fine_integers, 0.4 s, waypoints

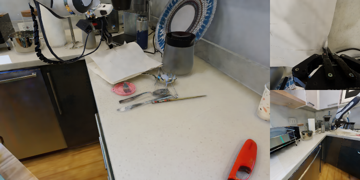R 753 37 82, 30 -15 -94, 41 91 -1, 6. Camera 71 -605 411, 68 48 -56, 57 -82 -1
75270,3740,8205,5902,27480,-1173,624

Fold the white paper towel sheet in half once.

75907,4219,6679,5871,27376,-998,0
